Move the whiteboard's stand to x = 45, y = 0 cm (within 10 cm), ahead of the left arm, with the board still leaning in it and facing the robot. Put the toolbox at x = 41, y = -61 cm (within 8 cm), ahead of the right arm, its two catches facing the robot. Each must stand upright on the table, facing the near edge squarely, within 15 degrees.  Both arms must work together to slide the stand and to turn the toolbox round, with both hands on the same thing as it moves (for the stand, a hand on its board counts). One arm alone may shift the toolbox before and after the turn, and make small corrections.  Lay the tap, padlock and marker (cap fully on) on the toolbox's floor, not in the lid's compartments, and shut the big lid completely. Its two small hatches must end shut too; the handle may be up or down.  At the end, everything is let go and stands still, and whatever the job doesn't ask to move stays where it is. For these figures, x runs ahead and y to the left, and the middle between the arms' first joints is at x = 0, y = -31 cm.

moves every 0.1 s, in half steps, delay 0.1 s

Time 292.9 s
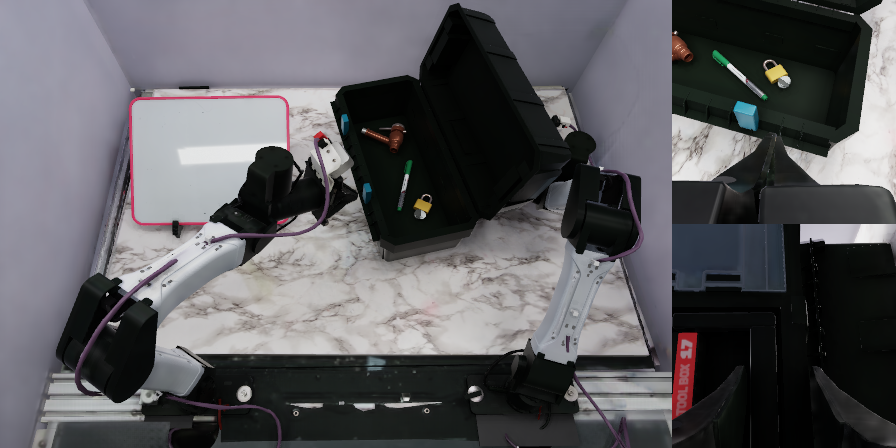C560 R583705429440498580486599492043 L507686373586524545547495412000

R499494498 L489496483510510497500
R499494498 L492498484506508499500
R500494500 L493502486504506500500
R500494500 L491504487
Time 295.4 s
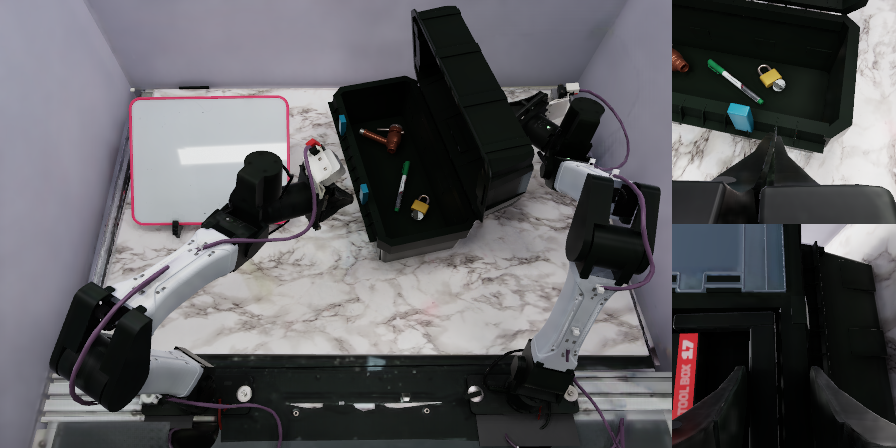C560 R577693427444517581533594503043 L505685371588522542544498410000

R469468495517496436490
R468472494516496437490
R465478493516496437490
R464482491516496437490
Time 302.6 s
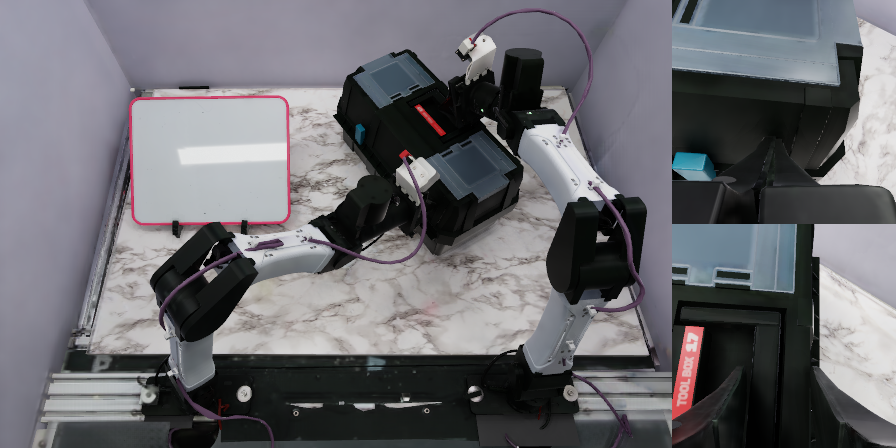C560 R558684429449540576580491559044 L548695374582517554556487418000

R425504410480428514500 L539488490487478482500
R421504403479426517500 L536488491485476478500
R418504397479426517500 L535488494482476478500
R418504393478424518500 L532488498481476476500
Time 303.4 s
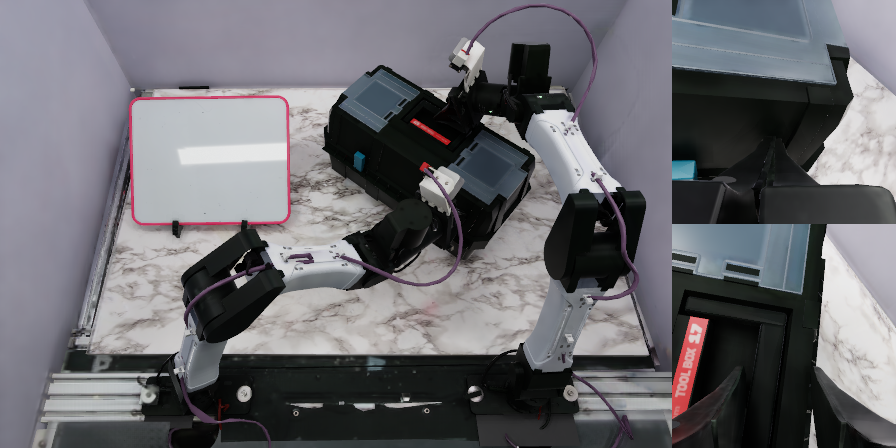C560 R551683423424542549548486586041 L560695368575514565565466432000

R431506387467432519500 L523486515482474473500
R443508399469442515514 L520486522484476472500
R451506408469450513500 L516486523486480476500
R453506405464456513496 L512484525489482477500
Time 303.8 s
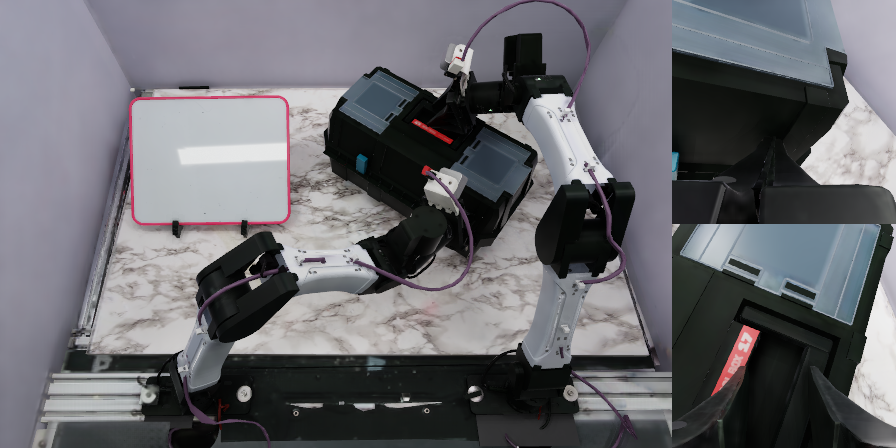C560 R546682420415542531525480595049 L564696368570513571568455441000

R449510396455458518488 L511484526491484478500
R448512394451462518490 L508484530492484479500
R450510398451468518500 L505486529494486483500
R450508398448472517500 L502486528495486485500
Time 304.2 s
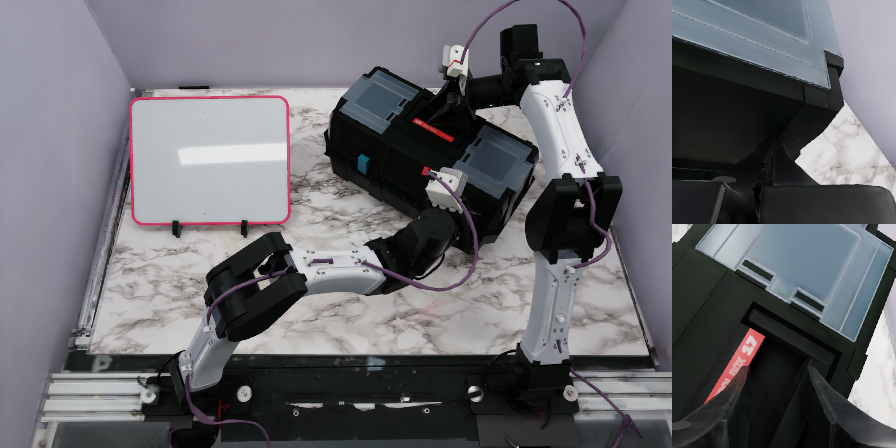C560 R545682420412543521512477596037 L567696370567512573567448447000

R451508395444474518500 L498486528496488487500
R451510395442480517500 L494486525498488487500
R452510397440484518500 L494488523500490491500
R452510397438486519500 L494488523501490493500
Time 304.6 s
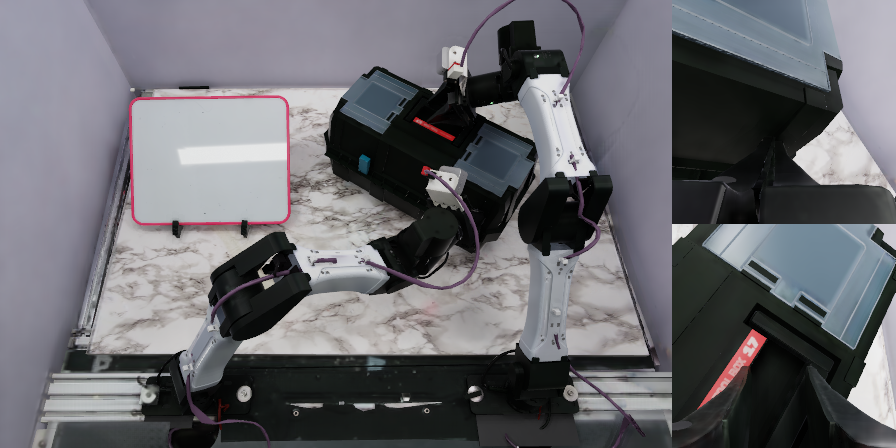C560 R545682420412544518506473596036 L568696370566511574566445449000

R453510396437488517500 L494488523501492493500
R452510397435488518500 L494488523501492493500
R452510397435490518500 L494488523501492493500
R452510397435490518500 L492488524501492493500
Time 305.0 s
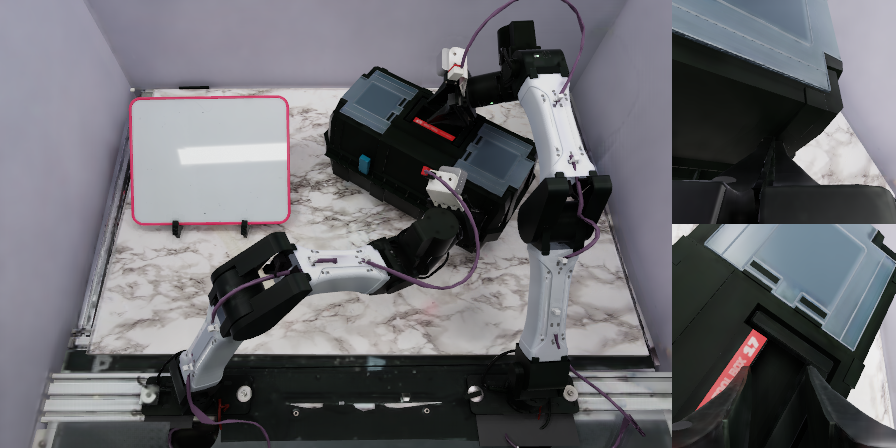C560 R545682420412544517505472596036 L568696370566511574566445449000

R453510396434490519500 L493488521502492495500
R462508418447492515500 L495490516500494496500
R472506438461494510500 L497492508501496497500
R482502458473496509500 L495492498500498500500
R489500478487498504500 L492492488
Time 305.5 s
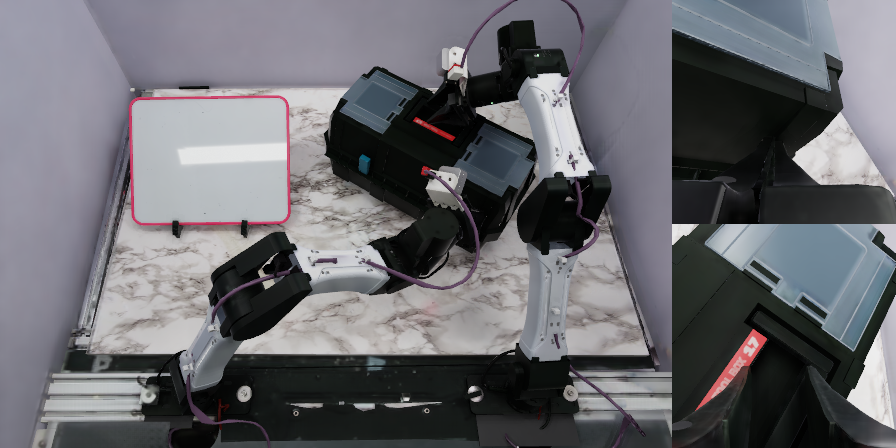C560 R545682420412544517505472596036 L568696370566511574566445449000

R496488487492500502505 L478488486504502505500
R500478496496500502505 L463486487509506509500
R507464492488510503511 L451486495517512516500
R515462481475518508508 L445480505525518523500
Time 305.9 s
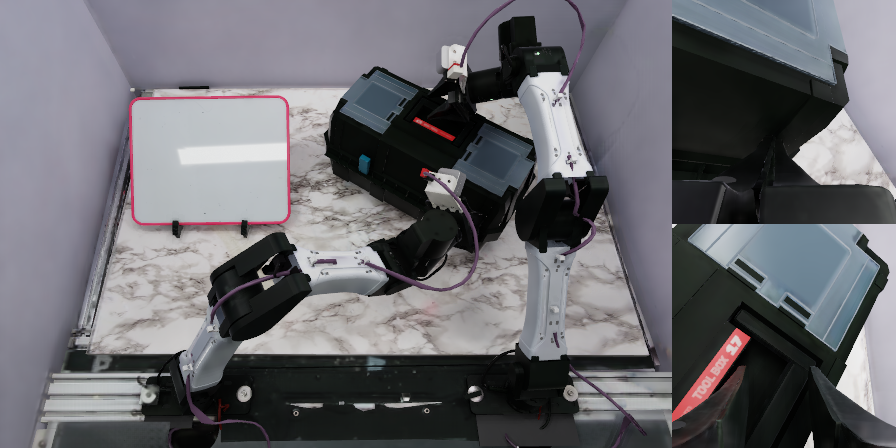C560 R545679425413543522505463593045 L565698368567514573568449447000

R523478469460530513511 L446468513532524524500
R534478470455540518506 L441470525536526527500
R538474468454546520509 L439476526536528529500
R536450473463548520506 L444480518535528530500
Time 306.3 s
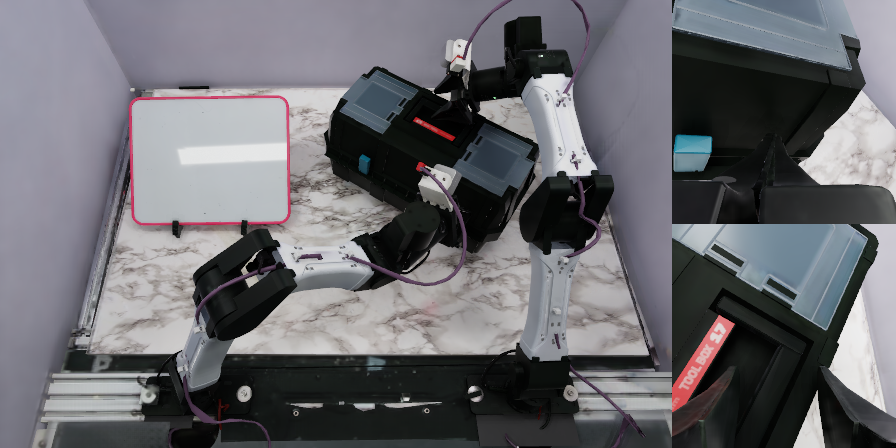C560 R550683425415545528519476595054 L559696372572514568567463436000

R521442474473538518500 L461482506529524523500
R516450474473536518506 L473482495520518514500
R515464471471532519506 L481488489512512510500
R517476467467532519500 L481490489508508507500
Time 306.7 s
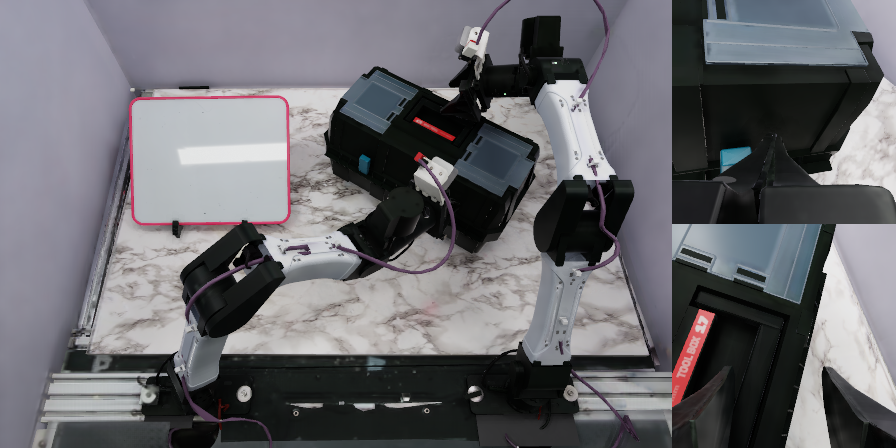C560 R555678427420542542538483591064 L557695374577513563564475427000

R513476467472524516500 L480490492506504504500
R511472468474522515505 L479490494504504505500
R509470464474522515505 L482488495
R510472462472524516500 L489488501
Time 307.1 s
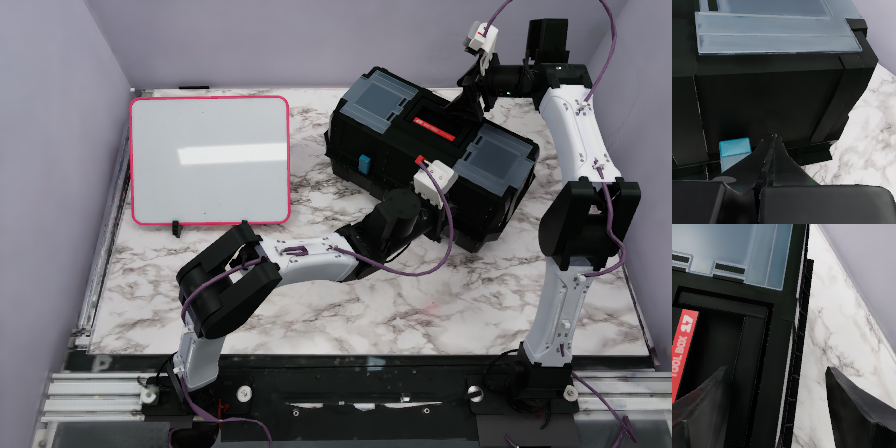C560 R558678428423542547546487588068 L555694373578513561563477425000

R514472460472526516500 L492498502
R509472460476520514500 L496512502
R503474461479514512500 L498516501
R496476460481508511500 L500512500
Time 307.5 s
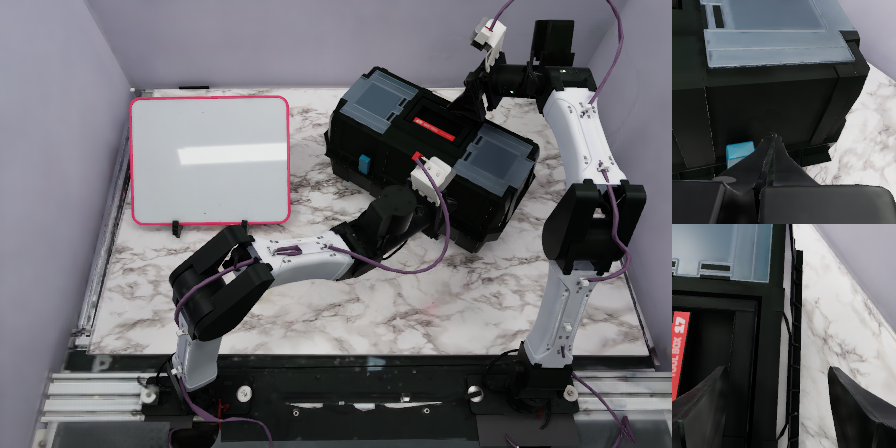C560 R560677428426542553555492583068 L554693373578513561562478425000

R495480458481506511500 L500508500
R494482456481504511500 L501508502
R494482456483502511500 L501506502
R493480459485502510500 L501506502
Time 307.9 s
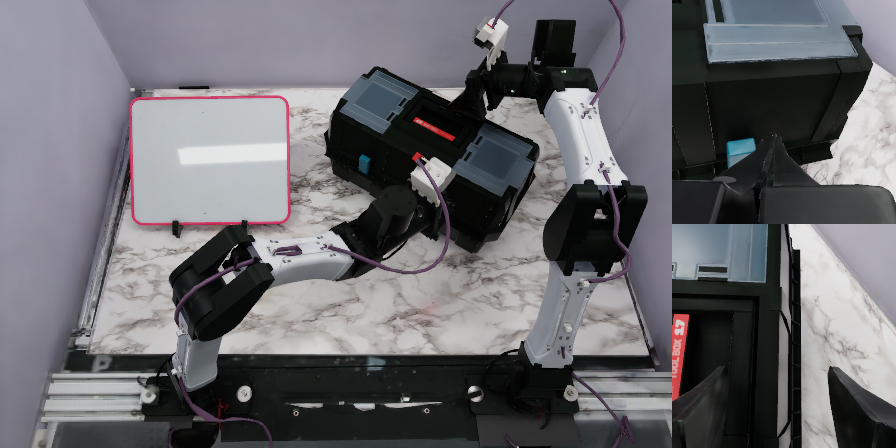C560 R560677427427543553557495582068 L554693373578513561562478425000

R493486468488500508500 L501506502
R493496477489498505500 L501504502
R494510487491498504500 L501504502
R496514495495498503500 L501504502
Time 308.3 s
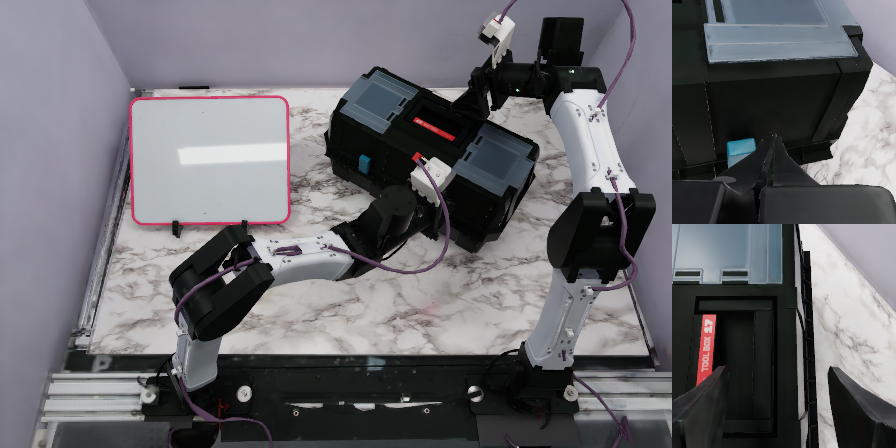C560 R560673423426543552558500581068 L554693373578513561562478425000

R496512502 L501504502
R497506504 L502504499
R498502505 L502504499
R499500507 L502504499
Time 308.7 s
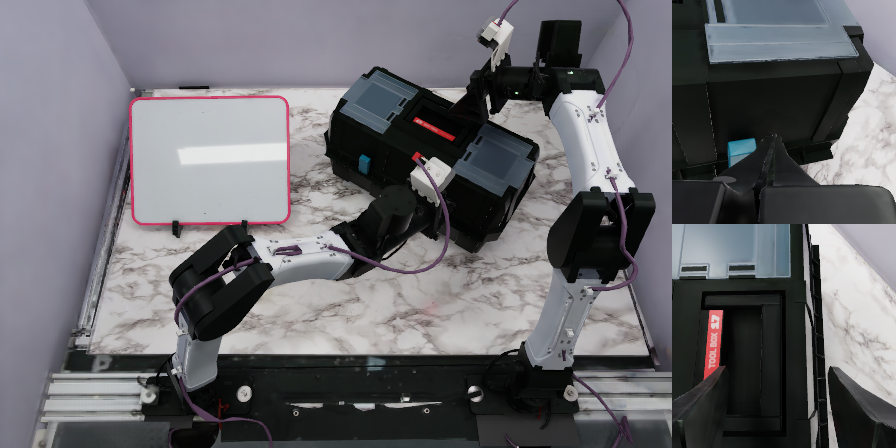C560 R560675422426543551558503582068 L554693373578513561563478425000

R499500507 L502504499
R499500507 L502504499
R501502506 L502504499
R500502504 L502504499
R500504504 L502504499
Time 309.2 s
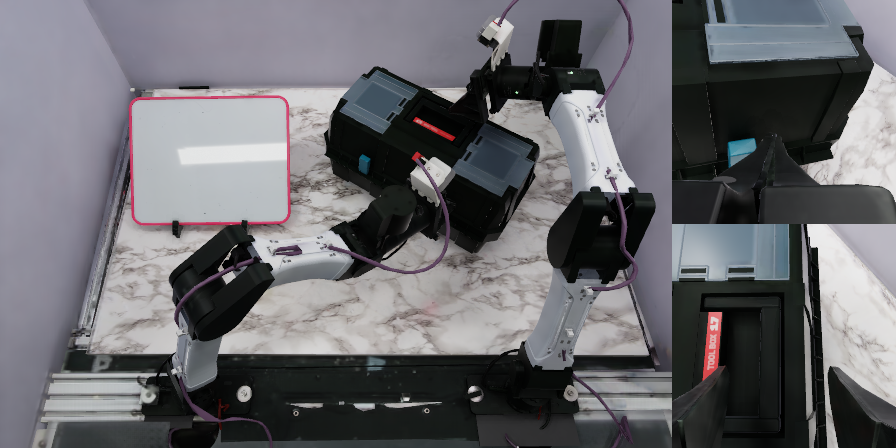C560 R560674423426542552558501582068 L554693373578513561563478425000

R499504503 L502504499
R500504500
R500504500
R500506500
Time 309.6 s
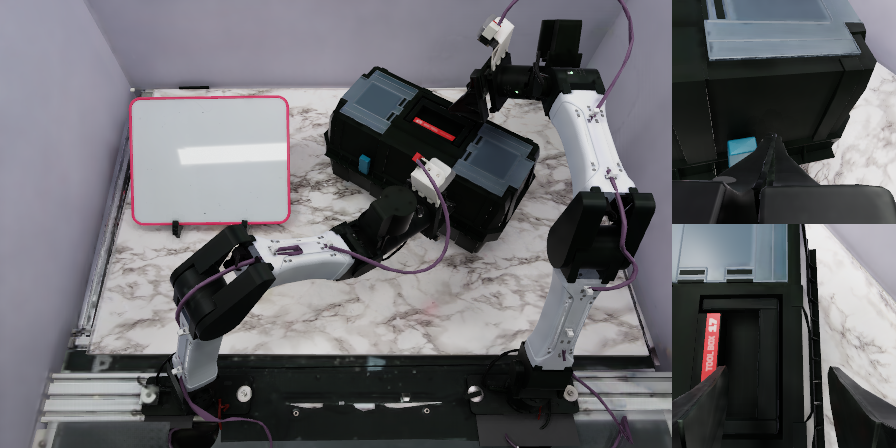C560 R560674423426542552558501582068 L554694373578514561563478425000

R500506500
R500506500
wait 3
R491520513499498498500
R485536523
R485538523
R482536522
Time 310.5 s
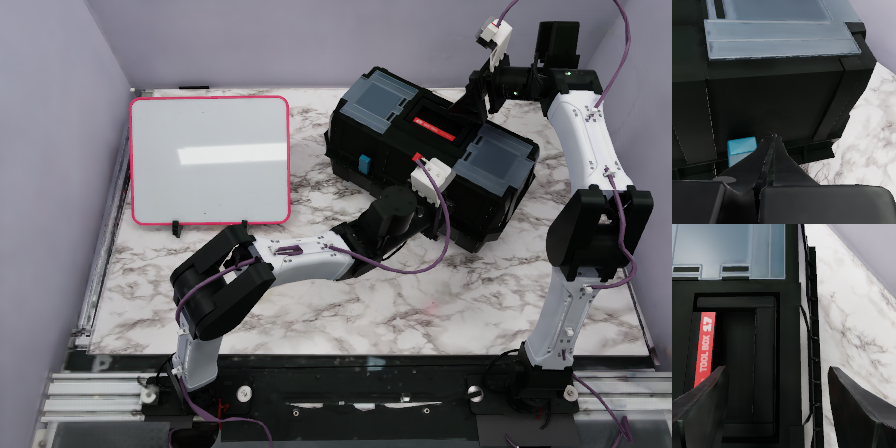C560 R560678425426543551557502582068 L554694373578514561563478425000

R478530518
R475524517
R476528519
R481526516
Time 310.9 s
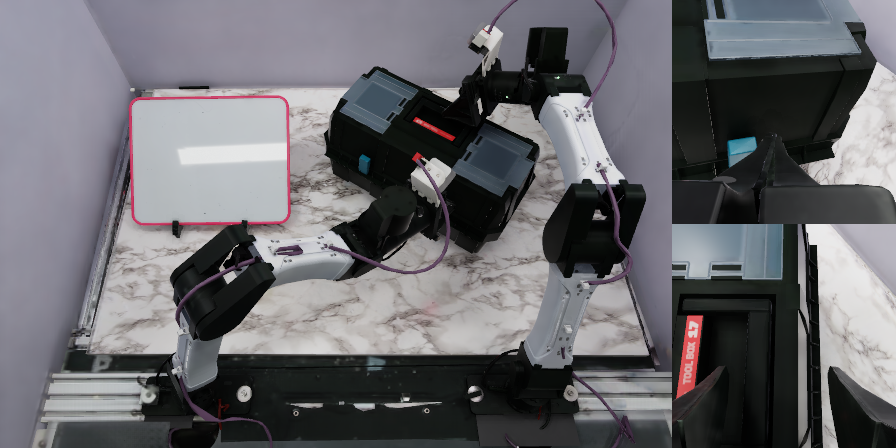C560 R557682426425542550556501583068 L554694373578514561563478425000

R486524513
R488522512
R488522512
R489518510
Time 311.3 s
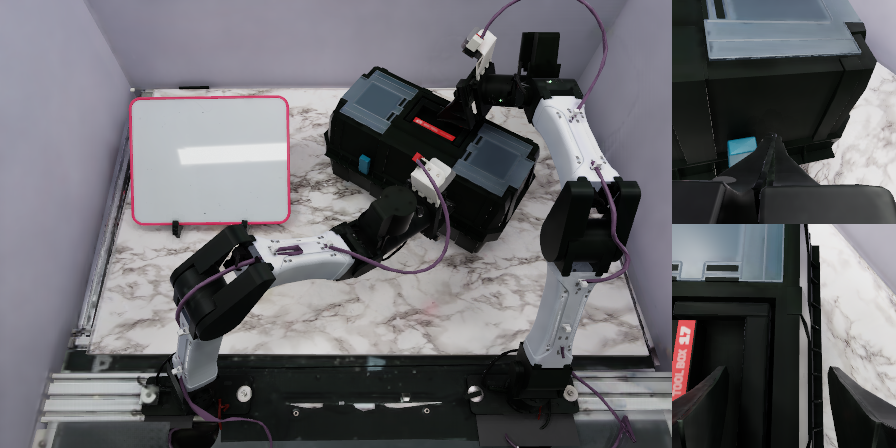C560 R556684427424542550556501583068 L554694373578514561563478425000

R491520509
R494522505
R496520506
R495516504
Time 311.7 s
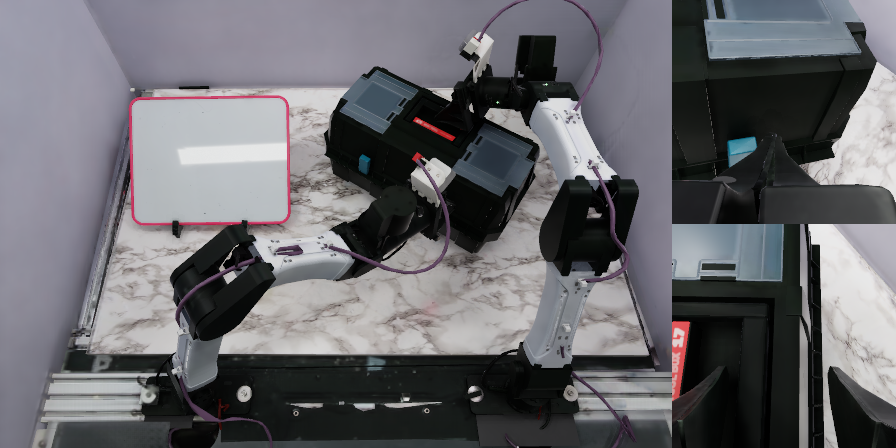C560 R555687428424542550555501583068 L554694373578514561563478425000

R495506507497504499460
R495504507497504499460
R495506504497504499460
R501504511501506497460
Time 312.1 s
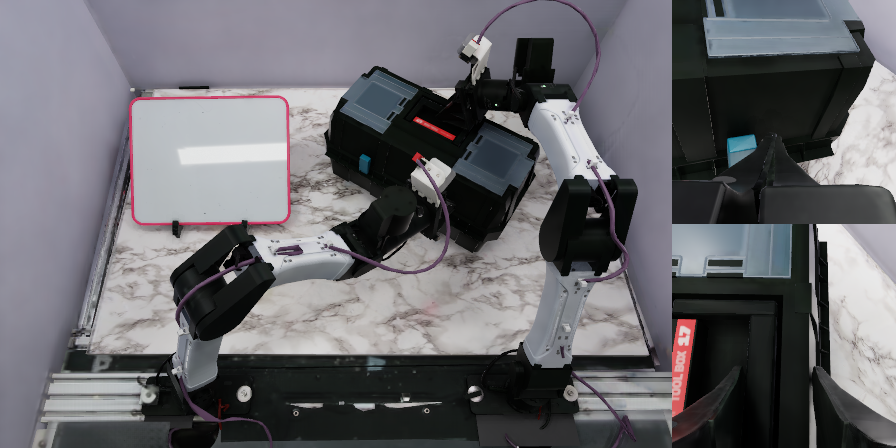C560 R554687427423542549555502584046 L554694373578514561563478425000

R501504511501506497460
R501504511501506497460
R500504509
R501504511
R500504509
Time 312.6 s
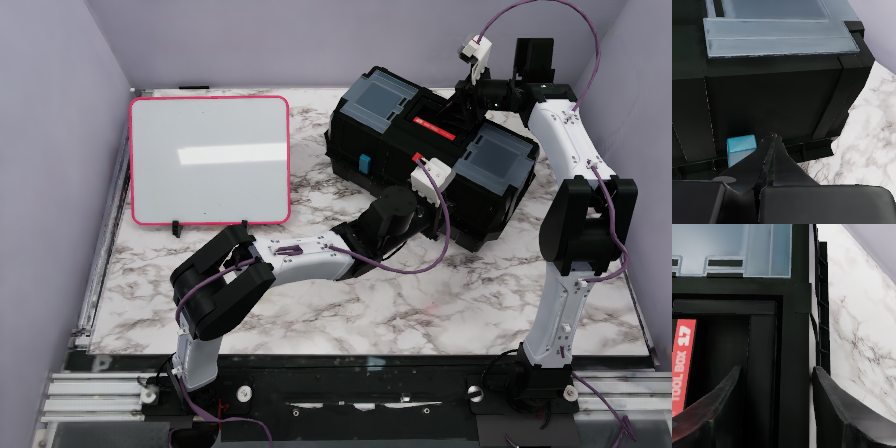C560 R554687427424542549555502583046 L554694373578514561563478425000

R500504509
R501504506
R502504504
R502504504
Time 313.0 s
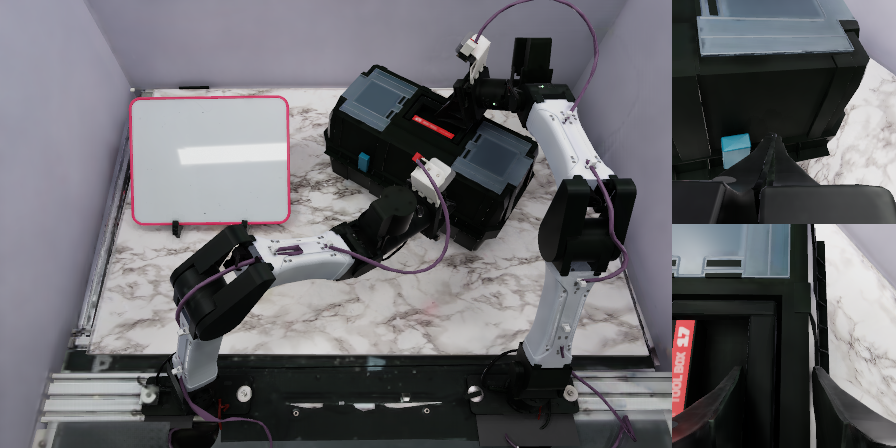C560 R554687428425542551556501583046 L554694373578513561563478425000

R503504501
R503504501
R503504501
R503500501498500501505 L502500517
R503498501 L503498534
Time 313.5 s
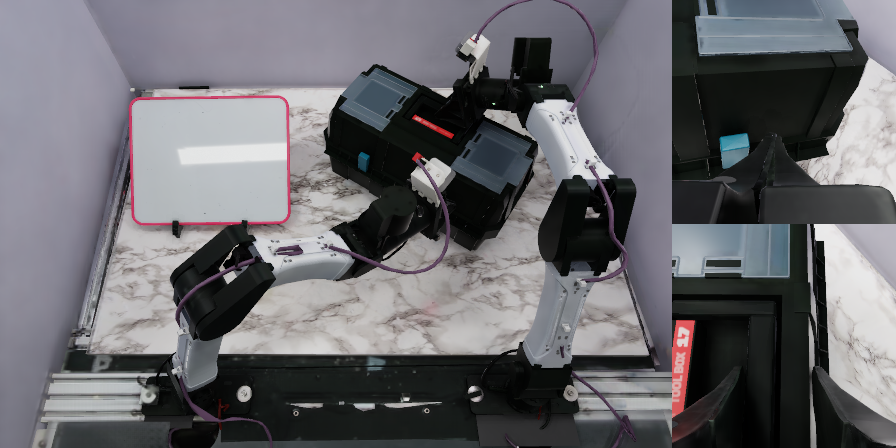C560 R554687428425542551556501583046 L554694373578513561563478425000

L511498541
L518490547
R499500498 L521484534
R498502496 L520484519
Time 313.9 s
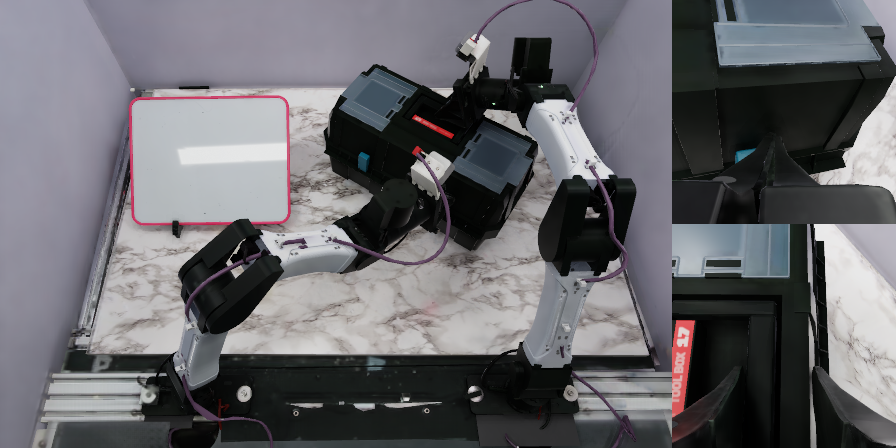C560 R554687428425542551556501583046 L555695379577513562564477426000

R493502490498496501500 L521490510496500497500
R490502485498490501500 L521494506494496496500
R483502475498482501500 L526492503492494493500
R478502464498474501500 L530492501490490489500
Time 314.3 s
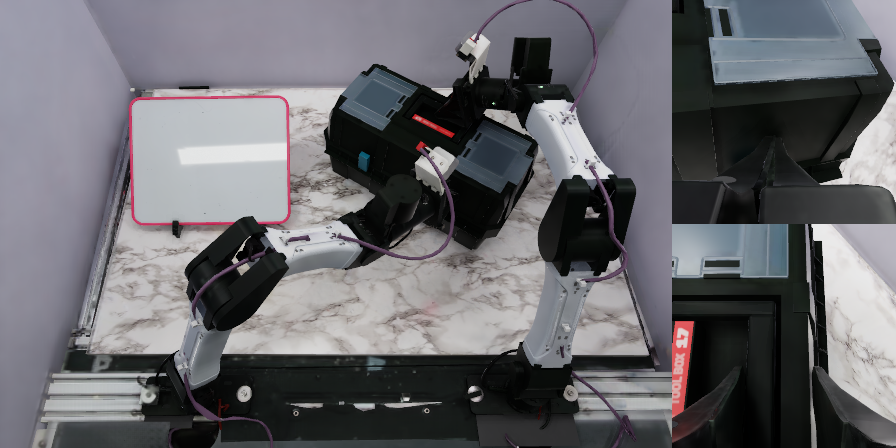C560 R554687429426542552557500582046 L558695380577513562563474427000

R471502454496466502500 L529490499489486487500
R464502444497460504500 L526488498488484486500
R458502434495454504490 L521482498488484486500
R452502425495450507490 L519478497489484483500
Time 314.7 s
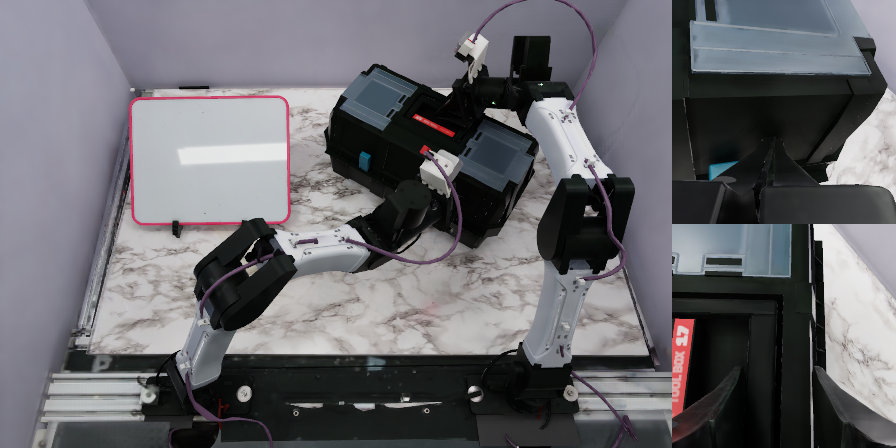C560 R554687429425543550554496584046 L560697378575514565565468431000

R446500417491446509490 L520478495489484483500
R440500409490440512490 L519480493489484483500
R436500402489438514490 L521482492491484482500
R434500397488436517490 L520478495490484480500
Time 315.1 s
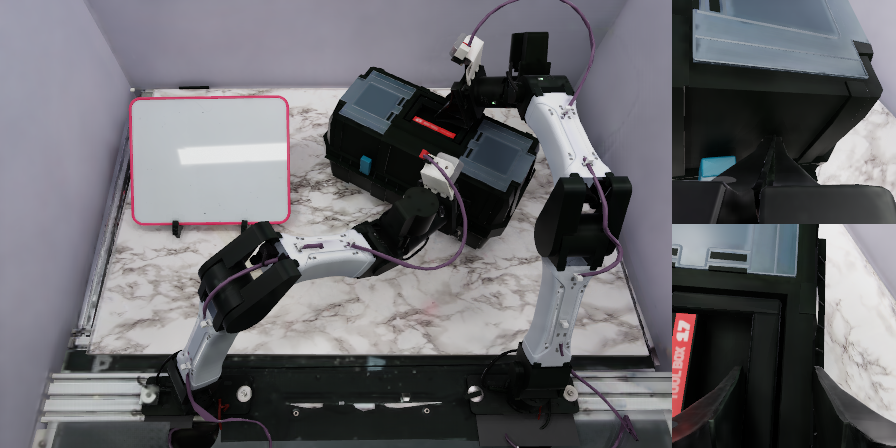C560 R553687427422546543545493589046 L562697376572514568567460438000

R431500391487436520490 L519476497492484479500
R429498392486436520490 L517476498492484479500
R436498402486446520490 L514474502495488485500
R439496403484450521490 L513474500495488485500
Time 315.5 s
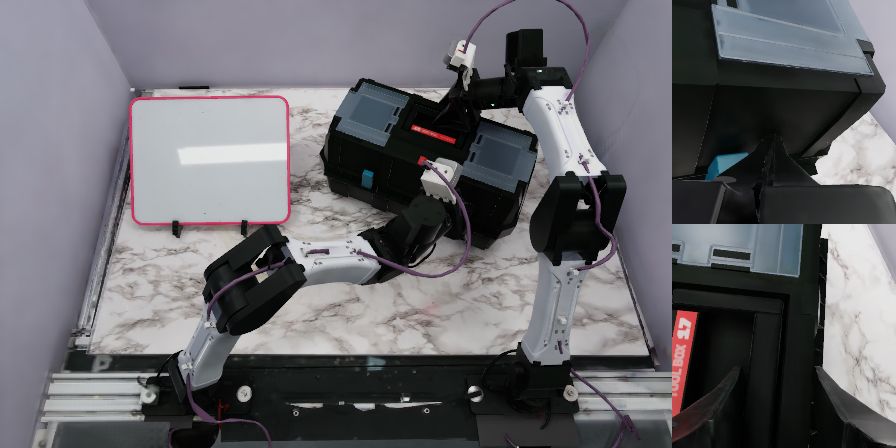C560 R549687422416546529529492595047 L564697375568512572568452444000

R442496404484454521490 L513474500496490487500
R443496407481456520490 L513478500496490487500
R447498415481460520490 L513480498498492487500
R450496416481462520490 L513482500499492489500
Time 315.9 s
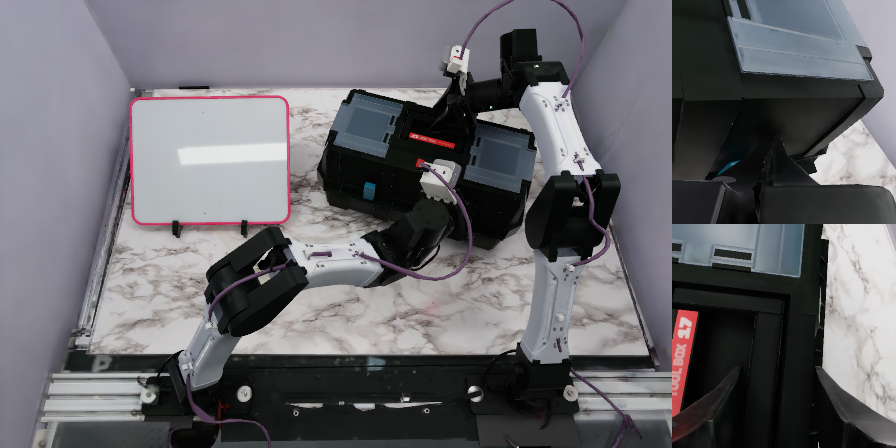C560 R547687420414546522521491597047 L564696374566512574568448448000

R450496416481464520490 L511480499499492489500
R450496416479464521490 L511482499497494490500
R450496417478466520490 L511480499497494490500
R452498421478468520490 L511482499498494492500
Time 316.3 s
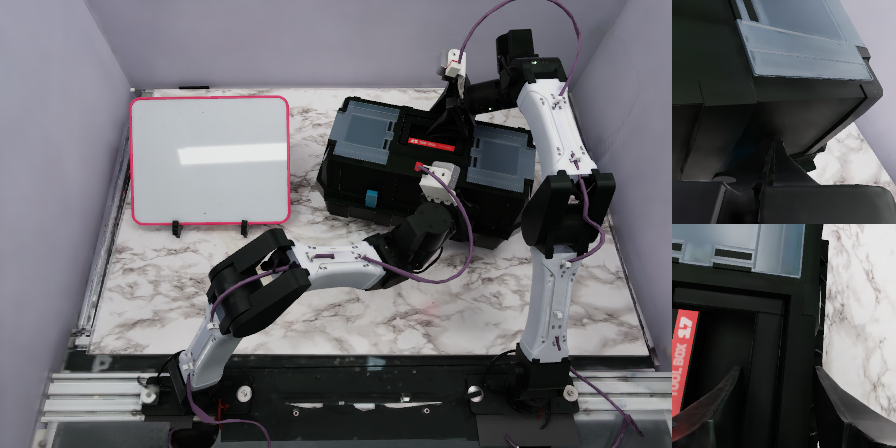C560 R545687417413546516513491599047 L565696374564511576567445451000

R456496424478472520490 L510482502499496494500
R458496427478476520490 L510482502502496495500
R459496431478478520490 L510482502
R461498434478480520490 L508482503
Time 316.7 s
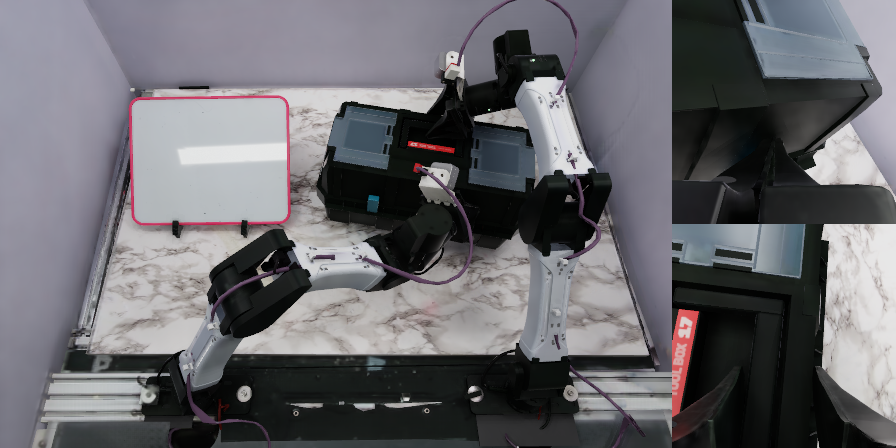C560 R545687416412546514511491599047 L565696373564511576567444451000

R461498434478480520490 L506482504
R461498434478480518490 L504486505
R461498434478480518490 L500492504
R461498434478480518490 L498496505
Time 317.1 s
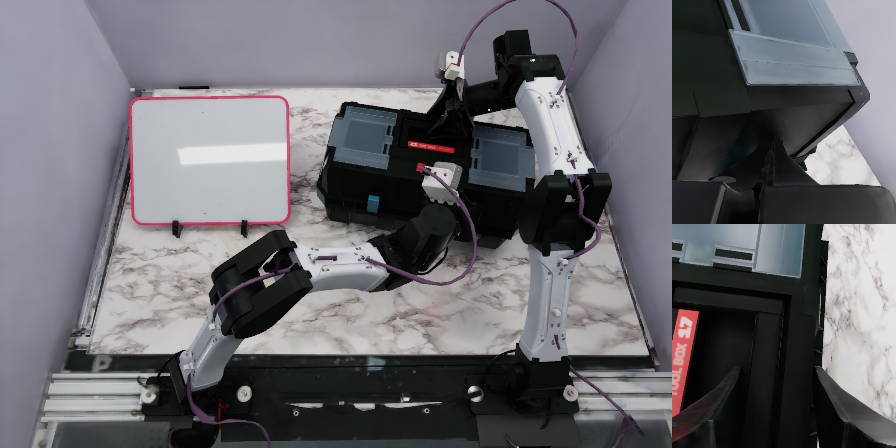C560 R545687416412546514510491599047 L567694373564509577566443451000

R461498434478480518490 L497500504
R461498434478480518490
R461498434478480518490
R477498462486488512514
R492500488495496504500
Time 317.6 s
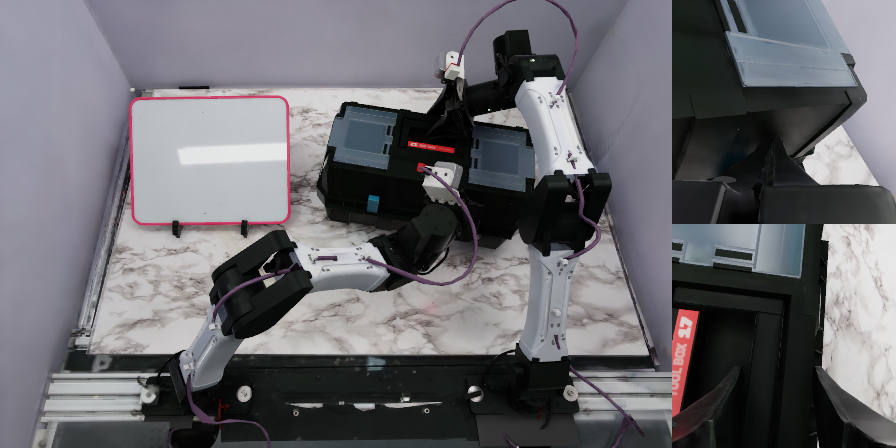C560 R545687416412546514510491599047 L567694373564509577566443451000

R496500493496498502500
R499502489494500501506 L478500491506508513500
R498504487494498501500 L455500480512518525500
R497482486495496503500 L430502470519526535514
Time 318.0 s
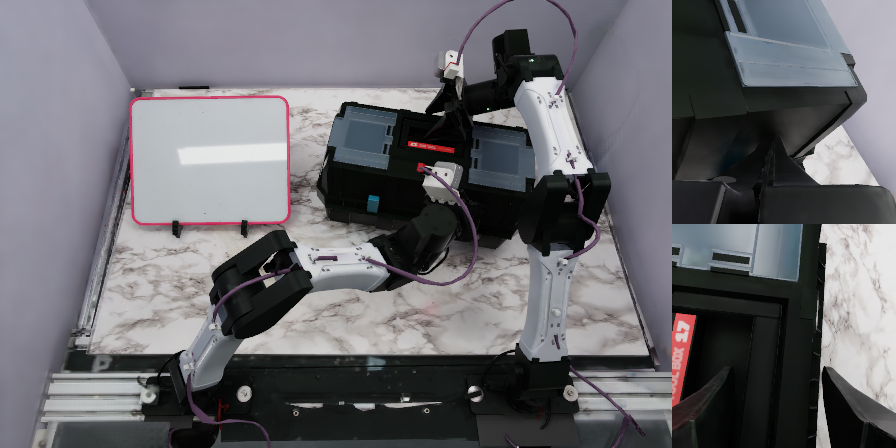C560 R544687417412545514511490599063 L566695373564510576568446450000

R498460483495496503500 L406494464523532542505
R506448477495500503500 L400480469525532537506
R513436463491504504500 L399482472522532531500
R520424459495508507500 L399498472518530531505
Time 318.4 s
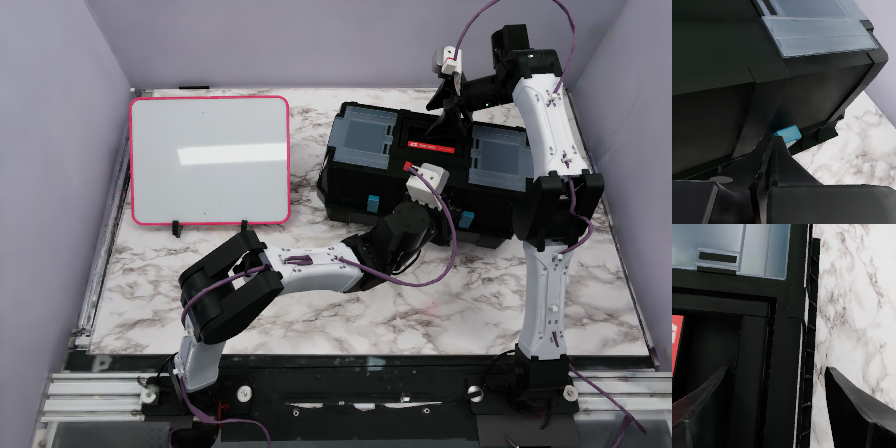C560 R545687419414548515513492599064 L552693371569512571569461439003

R517424458497506508500 L427514474511526526500
R528414448500512509500 L429516473510524524505
R542408444500520509500 L424516473509524522505
R553406440500526509500 L404522472507524523500
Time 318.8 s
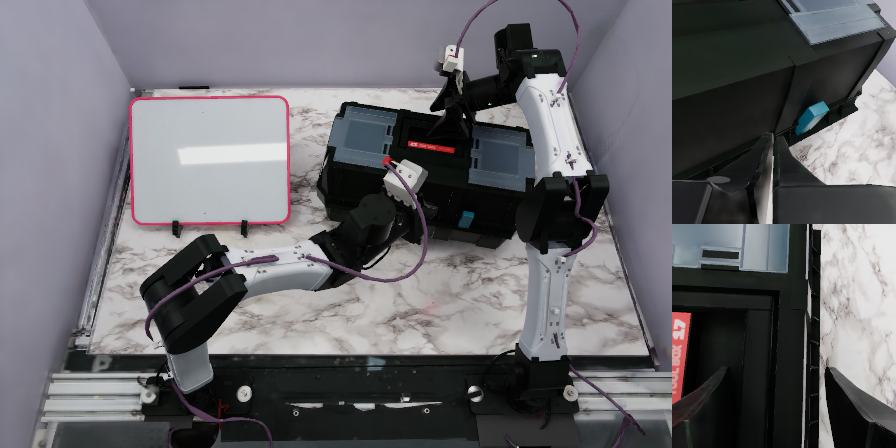C560 R549685414416551519521498598064 L539693370573516566567472432006

R543406456506522508500 L420512477507520519500
R542412459506522508500 L422508478508520516500
R540424458504522509500 L423514471507524519500
R547434450497526508500 L407528470506524522500
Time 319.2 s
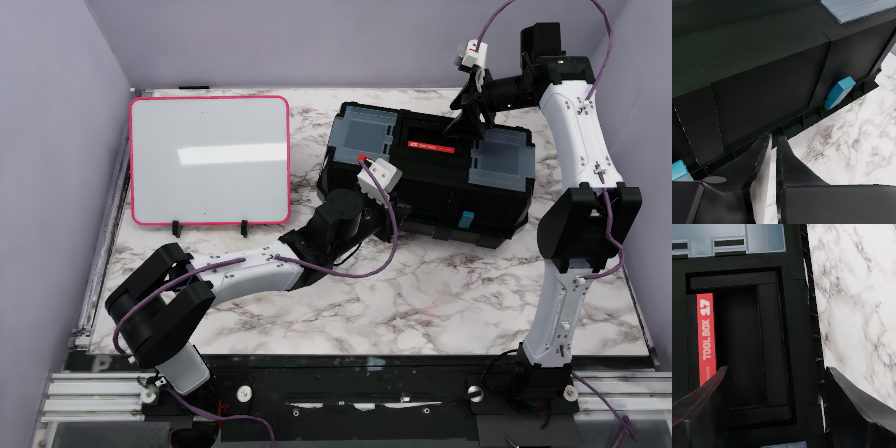C560 R554679412419551530532496595064 L529692370575516564566477428007

R541434456502520508500 L422524474504520518500
R541424456504520507500 L424520473504522518507
R541426451504520507500 L425524465503524519507
R547430446499524507500 L409532464503526523505
